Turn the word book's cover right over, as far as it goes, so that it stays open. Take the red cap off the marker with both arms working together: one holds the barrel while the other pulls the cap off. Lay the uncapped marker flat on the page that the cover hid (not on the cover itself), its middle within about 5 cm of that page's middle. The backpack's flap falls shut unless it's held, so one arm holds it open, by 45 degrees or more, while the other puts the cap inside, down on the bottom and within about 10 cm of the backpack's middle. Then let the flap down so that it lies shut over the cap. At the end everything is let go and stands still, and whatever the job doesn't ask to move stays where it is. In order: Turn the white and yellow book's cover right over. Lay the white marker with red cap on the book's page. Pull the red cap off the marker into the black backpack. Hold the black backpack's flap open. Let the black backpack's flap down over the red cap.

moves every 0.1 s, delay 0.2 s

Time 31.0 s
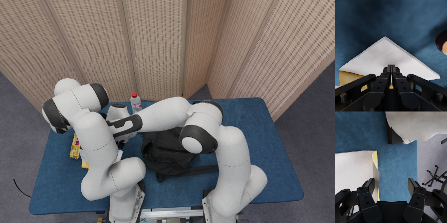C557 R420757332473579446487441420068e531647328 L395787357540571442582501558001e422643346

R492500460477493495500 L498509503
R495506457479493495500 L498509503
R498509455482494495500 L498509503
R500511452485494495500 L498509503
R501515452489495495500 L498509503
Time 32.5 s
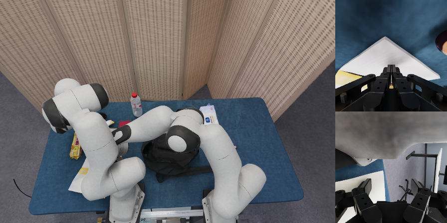C557 R417773297487557419488418444070e520664334 L395787357540571443582501558001e422643346

R498514500 L498509503
R499514500502500501500 L498509503
R499514501 L498509503
R500514501 L498509503
R501512501 L498509503
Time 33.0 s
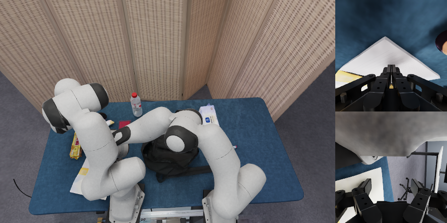C557 R415777298485558420488418444070e519667335 L395787357540571443582501558001e422643346

R500509501 L498509503
R500507501 L498509503
R501507501 L498509503
R501507501 L498509503
R501507501 L498509503
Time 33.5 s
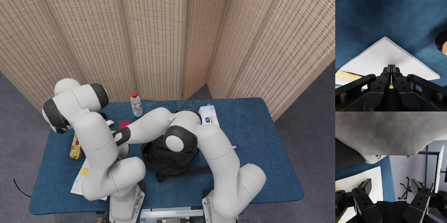C557 R415778298484558420489418444070e518668335 L395787357540571443582501558001e422643346

R502507501 L498509503
R502506501 L498509502
R502506501 L499509502
R503506501 L499509502
R503506501 L499509502
R502497504502499501500 L498502504502501500499
R502488508 L498495505503501500499
R503471517504500501475 L498480507505502500499
R506454526505500501475 L499465509506503500499
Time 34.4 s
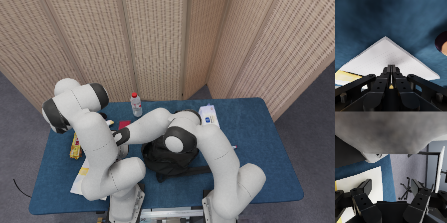C557 R414778298484558420490419443070e518667334 L395786358540572443582501558001e422642345

R514450534505500501477 L504457508507506499540
R522451538505500499486 L509453505507509498540
R528459539505500498495 L514454500505511497540
R533469538506499497500 L516460496505514497532
R537475537507497496500 L515466494505515496523
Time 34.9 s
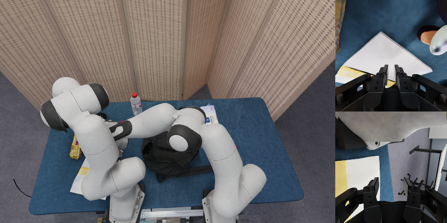C557 R413765310480562424492421439045e523661334 L395777363538576447584496555022e425638341

R538479535508496497500 L514471493505516496514
R538479536508495497500 L513474494505516496506
R538479537509495498500 L512475495505516497500
R538479537509495498500 L512476496505516497500
R540479537509495498500 L512476497506516497500
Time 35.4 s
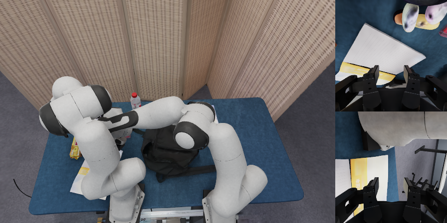C557 R420758326481567428493426433045e529654334 L399769365533578448591489541045e429632334

R542479536509495498500 L512477497506516497500
R543480535509495497500 L511477497506516497500
R547481532509494497500 L510478497507516498500
R550482530509494497500 L510478497507517498500
R552483527509495497500 L511479497507517498500
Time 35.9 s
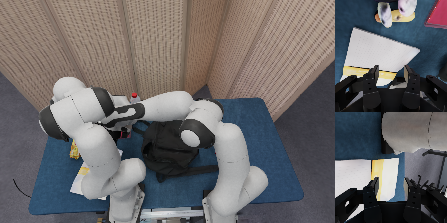C557 R428752341482573435496433426045e534649333 L403764368529581449595482525045e433629328

R557485523509495496500 L511480497507516498500
R561486520509495496500 L511482497508516498500
R564488517509495496500 L511483497508516498500
R553490509507496496500 L508487495506513499500
R555492505507496496500 L509487495506513499500
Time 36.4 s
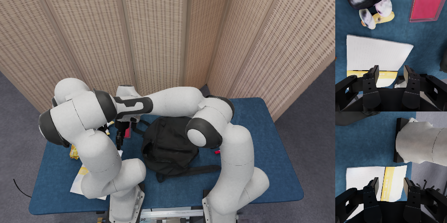C557 R441747353484579441500440420045e541643330 L406759371524584452597477509045e436626322

R558493503507495496500 L509487496506514499500
R564494504508495496500 L511486497507515499500
R555495502506496496500 L509488496505512500500
R557496500507497496500 L510488496506513499500
R559497498507497497500 L510488496506514499500
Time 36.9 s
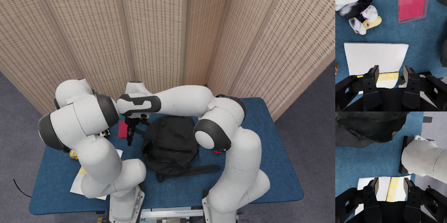C557 R455746358486583446503446416045e547637325 L410755373521587455597474495045e439624317

R564498497508497497500 L512488497507515499500
R554499497507498497500 L510490495506512499500
R556499497508498497500 L511490495506513499500
R557500496508498498500 L512490496507514499500
R562501496509498498500 L514489497507515498500
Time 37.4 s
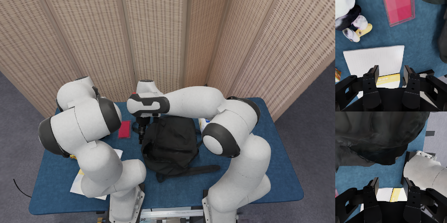C557 R469745359488585449505450414045e553631318 L413753374518589459595473482045e441623313

R567501496509498499500 L517489497508515498500
R569500496509498499500 L519489497508516498500
R567499495509499499500 L520489497508515498500
R566499494509499499500 L521490497509515497500
R565499493509499499500 L522490497509515497500
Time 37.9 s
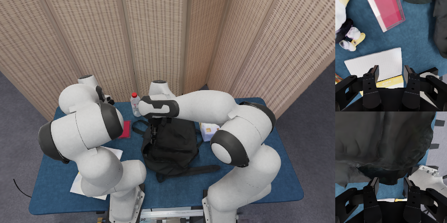C557 R486746361488589456509457410045e558627309 L418750376514592463590472466045e443622308

R564500492509499500500 L522491497509515496500
R565500492509499500500 L524492497509515496500
R565501492509499500500 L525492498509515495500
R563500492508499500500 L525492498509515495500
R563501492508499500500 L525492498509515495500
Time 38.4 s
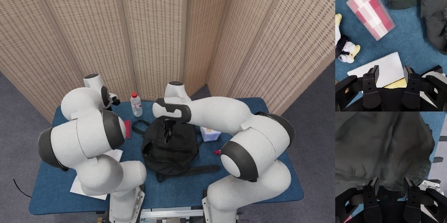C557 R504746362487592463512464407045e563624298 L425748378512595470582474449045e446621302

R564501493508499500500 L525492498509515496500
R563501493508499499500 L525492498509514496500
R564502492508499499500 L525493498509514496500
R563503491508499499500 L525493498509515495500
R561503491508499499500 L524493498509514495500
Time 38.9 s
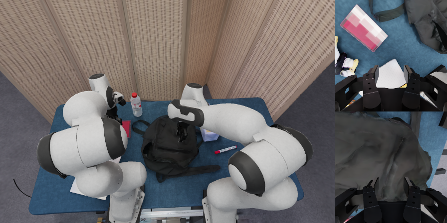C557 R523746364484594470514472405045e568622288 L432746381511597477572476435045e447621296

R562504491508499499500 L524493498509515495500
R562505490507499499500 L525493498509515496500
R560506490507499499500 L525493498508515496500
R560507490506499499500 L525493498508514496500
R559508490506499499500 L525493498509515495500
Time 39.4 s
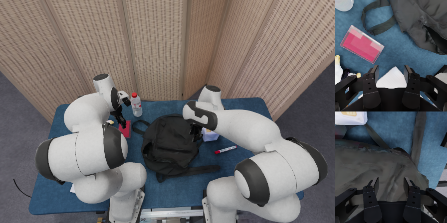C557 R541747365482596477516480403045e571622281 L439744383512598483559480422045e447621291

R557509490506499499500 L524493498509514495500
R557510490505499499500 L524493497509515495500
R556511489505499498500 L525493497509515495500
R555511489504499498500 L525493497509515495500
R554512489504499499500 L525493498509514495500
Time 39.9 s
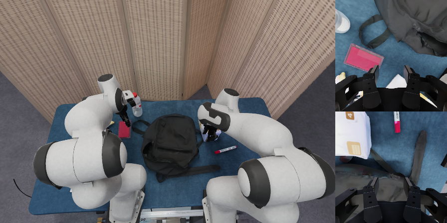C557 R560749366481597483517486403045e573623277 L447743385514599490546485412045e447622288

R554512489504498499500 L524493498508514496500
R553514490504498499500 L523494498508514496500
R553515490503498499500 L522494498508514496500
R552517491503498499500 L521495497508513495500
R552518492 L519495497508513495500
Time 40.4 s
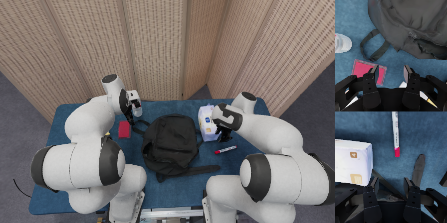C557 R579752367481598489519493402045e575623278 L454741388516599496531491405045e446622284

R550518492502498498500 L516495496507511496500
R545516493 L512495496506509496500
R539513495501498499500 L510496495505507496500
R533511496 L508497495504506497500
R526509496500498499500 L507498494503505497500
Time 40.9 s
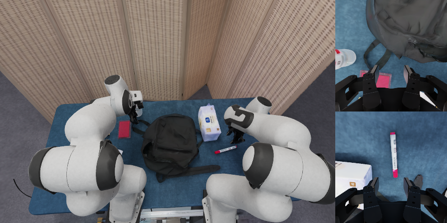C557 R595756367481598493520497402045e577622282 L459739389519598501521497402045e446622283

R522508495500497498500 L506498494503505497500
R518507495500497498500 L505498494502504497500
R516507494500497498500 L504498494502503497500
R515506494 L504498494502503497500
R515506493499498499500 L504498494502503498500
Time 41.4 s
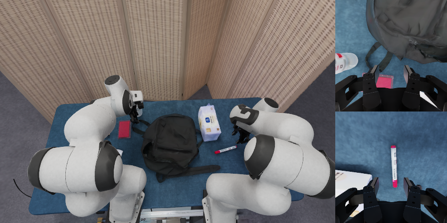C557 R602758368482598495523499403045e579622286 L459739390519598502519498402045e445623283

R515506493499498499500 L505498494502503498500
R513506493 L505498494502503498500
R510505494500497499500 L504498494502503498500
R508504494500496499500 L502499495
R506504494500497499500 L501499497
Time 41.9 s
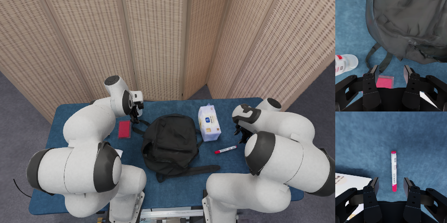C557 R606758369482598496525501403045e579622288 L460739389521598503516499401045e444623282

R504504493
R504504492
R503504492
R503504492
R503503492
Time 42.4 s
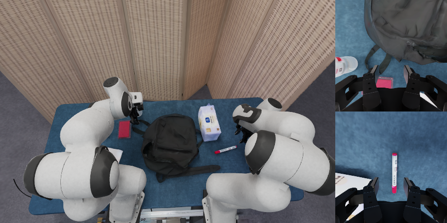C557 R606758369482598496527501404045e580622288 L461738388522598504515501401045e443623279

R502503493
R500502495
R499501496
R498500498
hold
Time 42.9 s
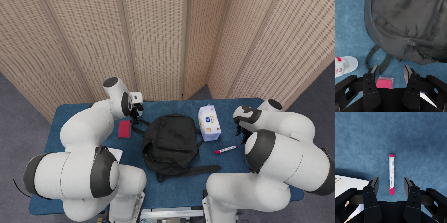C557 R607760367483598495528500404045e580622288 L461738388522598504515501401045e443623279

hold
R499498501
R499498501
R499498501
R499498500
R499498500
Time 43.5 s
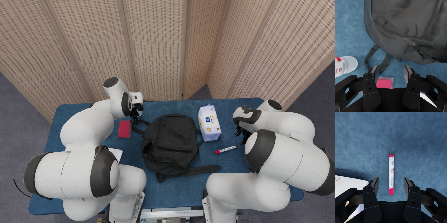C557 R607760367483598495528500404045e580622288 L461739388522598504515500401045e443623280

R499498500
hold
hold
hold
hold
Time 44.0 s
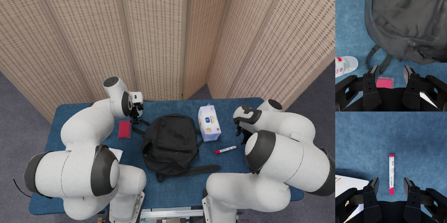C557 R607759367483598496528501404045e580622288 L461738388522598504515500401045e444623280

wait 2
R499509497498500500493
R498518494497499500493
R497532492495499501495
R497545492495499501500
R498544495495499501500
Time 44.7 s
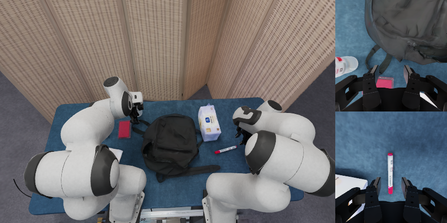C557 R606761365483598494528499404038e580623290 L461738388522598504515500401045e444623280

R496549499496499501500
R494552503498499500500
R495544506
R497540508500499499500
R500535511502500499500
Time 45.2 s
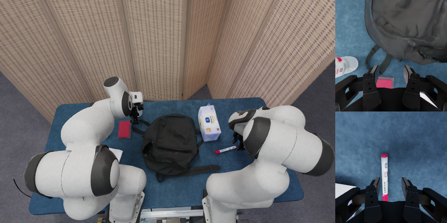C557 R605776363482598491529496404038e582624302 L461738388522598504515500401045e444623280

R502530513503501499500
R502527513
R503523511502501500500
R503519511
R504516510
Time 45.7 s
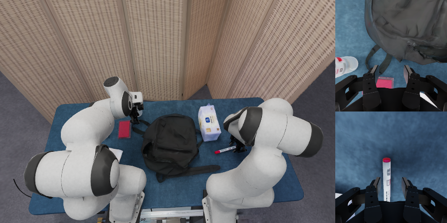C557 R604784364483598494529499404038e582627313 L461738388522598504515500401045e444623280

R505515508
R505514508500501499490
R504514507500501499490
R503514506500501500488
R503514506
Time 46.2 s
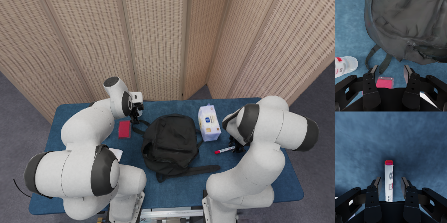C557 R604787365483598495529500404028e582628317 L461739388522598504515500401045e444623280

R504513507
R505511507
R505510507501501499476
R505509507501501499476
R504508507500501500478
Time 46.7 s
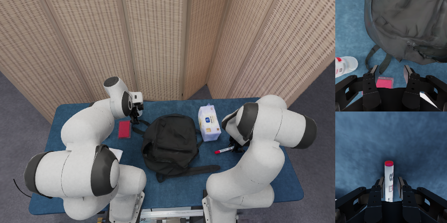C557 R603788365483598495529500404022e582629319 L461739388522598503515500401045e444623280

R504508505500501500486
R504508505500501500486
R504508504499501500486
R503508503
R503508503
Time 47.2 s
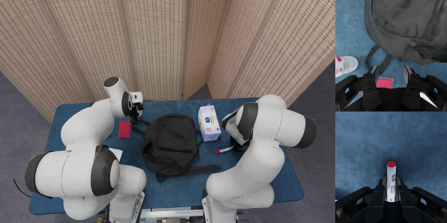C557 R604788366483598496528501404014e582629319 L461739388522598503515500401045e444623280

R503508502
R503508501
R502508501
R502508501
R503507501
R504505502
R507495504501501499490
R510485507502502499490
R512467509503502499490
R512450511505502500490
R507430511505502501490
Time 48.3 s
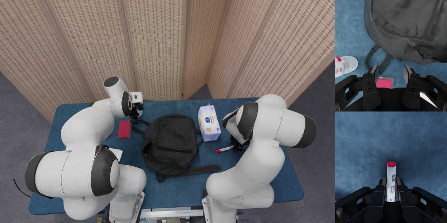C557 R606787368484599498528502404014e582628316 L461739388522598503515500401045e444623280

R501416511506502502490
R493409506504501501490
R491430499503501501490
R488432495501500500490
R475451489498499500490
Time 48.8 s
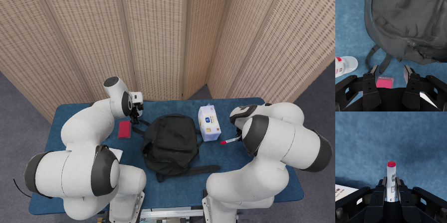C557 R609764375485599503528507404014e581624299 L461739388522598503515500401045e444623280

R462463486494497500490
R455472486493497500490
R450483487493498499490
R448490489494499499490
R447495490495500499490
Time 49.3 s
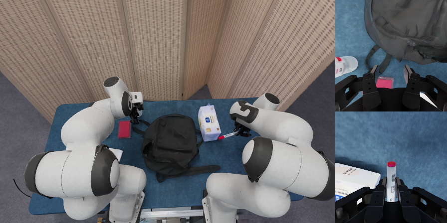C557 R599751374483599499532504405014e577622284 L461739388522598503515500401045e444623280

R447497493496502499490
R446496496497503499490
R447495499498504500490
R447494501499504500490
R448495502500504501490
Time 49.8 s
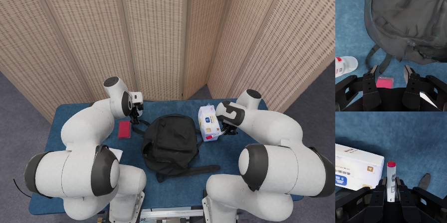C557 R580751376485599494533499406014e574622283 L461739388522598503515500401045e444623280

R449495504501504500490
R450495507501505500490
R450496508501505500490
R450497509500505500490
R450498511500505501490
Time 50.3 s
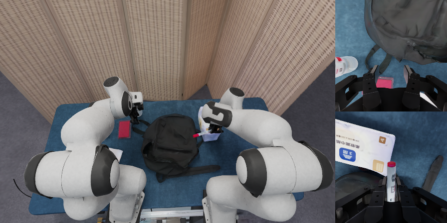C557 R562751378485599495532500405014e573622284 L461738388522598504515500401045e444623280

R449499512500505501490
R449499513499505501490
R464499509499504500490
R464499510499504500490
R462499510500504500490
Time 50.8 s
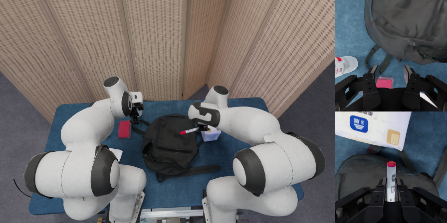C557 R544750381484599496529500404014e570622288 L461738388522598504515500401045e444623280

R455499512500505501490
R464499508500504501490
R462499509499504501490
R461498510499505500490
R455498512500505500490
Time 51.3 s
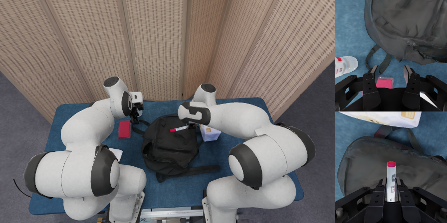C557 R531751384483599496528501404014e568623293 L461738388522598504515500401045e444623280

R464498510500504500490
R462498510500504500490
R462498511499504500490
R456498512500505500490
R466498510500504500490
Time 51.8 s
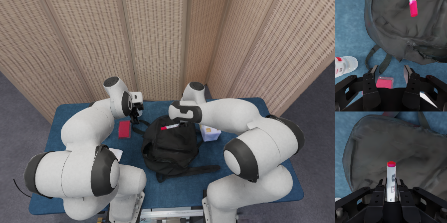C557 R517751388482598496525501403014e565624300 L461738388522598504515500401045e444623280

R467498510500504499490
R471498509500504499490
R472498510500504498490
R474498509501503498490
R478498508501503498490
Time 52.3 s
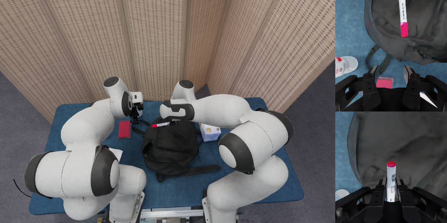C557 R504751390480598496522500403014e563625305 L461738388522598504515500401045e444623280

R483498507501503498490
R487497506501503497490
R490497506501503497490
R490496505501503497490
R491496505501503497490
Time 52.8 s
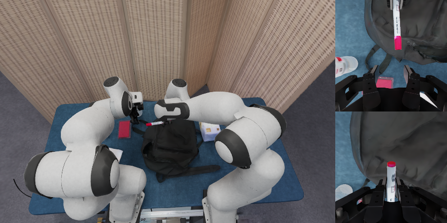C557 R498751392480598496521500402014e561626309 L461738388522598504515500401045e444623280

R491496504501503497490
R494497503501504497490
R497497502501504497490
R500497502501503497490
R501496502501502497490
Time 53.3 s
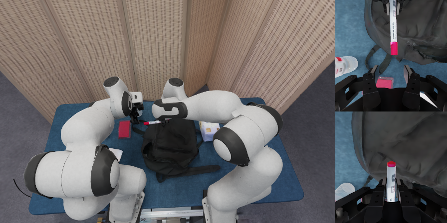C557 R494751393480598496518500402014e560627311 L461738388522598504515500401045e444623280

R501496502501502497490
R501496501501502497490
R501496500
R501497500
R502498499
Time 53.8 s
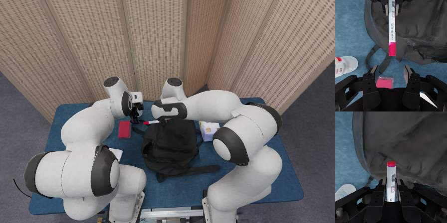C557 R494751394482598497516500401014e560627311 L461738388522598504515500401045e444623280

R503498499
R503498499
R503498498
R502498498
R501498498
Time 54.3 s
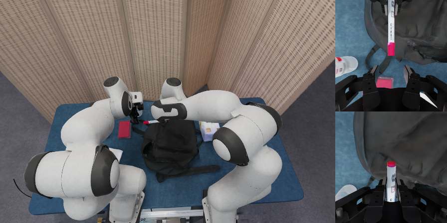C557 R494751394483598498516501401014e559627311 L461738388522598504515500401045e444623280

R501498498
R501498499
R501498499
hold
hold
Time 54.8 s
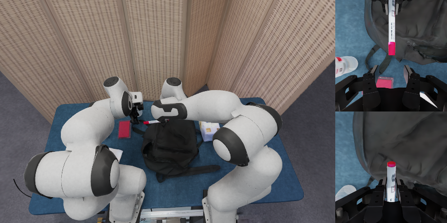C557 R495750394483599497516500401014e559627311 L461738388522598504515500401045e444623280

hold
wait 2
L507505500500500500493
L514509501500500500493
L526518503500500500495
L535525506
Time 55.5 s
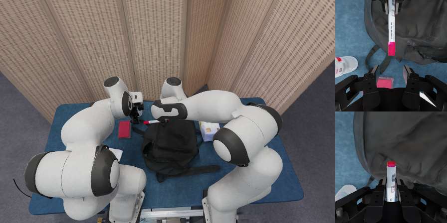C557 R495750394483599497516500401014e560627311 L461739388521598503515500401038e444623281

L530523507
L523526507
L515527508
L509526508
L507524507
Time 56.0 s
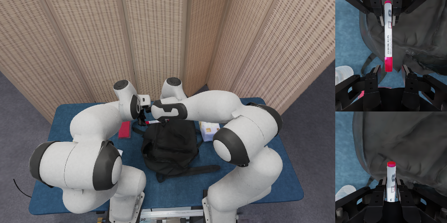C557 R495750394483599497516500401014e560627311 L471745388521598503515499401038e445622286

L506519506
L505515506
L504510506
L503507506
L503506506502501499462
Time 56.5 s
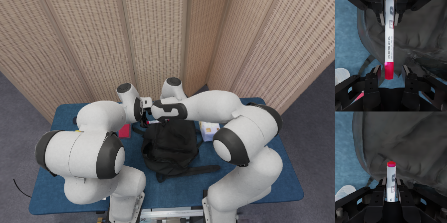C557 R495750394483599497516500401014e560627311 L472751388521598502516499401038e446621292

L503505506502501499462
L502505505502501499465
L501505504501502500475
L501504502500502500483
R498499501 L499503502500501500484
